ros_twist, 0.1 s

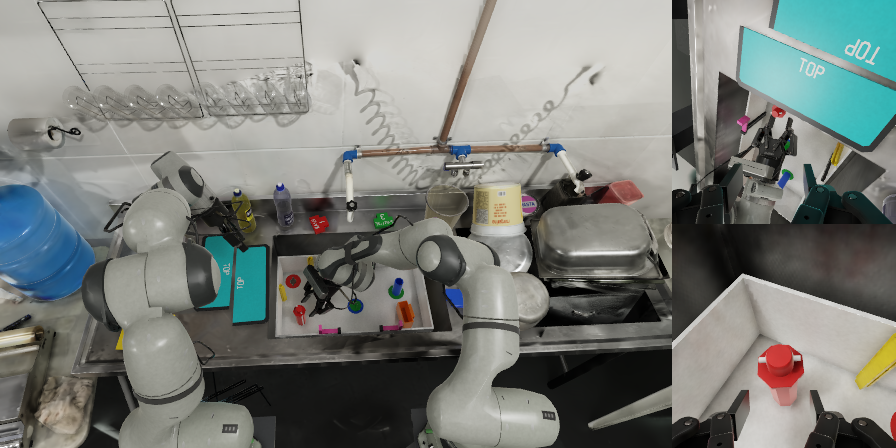R 447 89 -109, -31 59 -74, 89 46 0, 57. L 547 276 180, -28 -47 -84, 84 30 -45, 58. Camera -122 16 1250, 56 -3 -83, -5 -100 0

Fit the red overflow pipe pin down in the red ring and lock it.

right_twist: {linear: {x: 0.000, y: 0.000, z: 0.000}, angular: {x: 0.00, y: 0.00, z: 0.00}}
right_gripper: {position: 0.058}
left_twist: {linear: {x: -0.020, y: -0.081, z: 0.020}, angular: {x: 0.03, y: 0.16, z: 0.27}}
left_gripper: {position: 0.058}
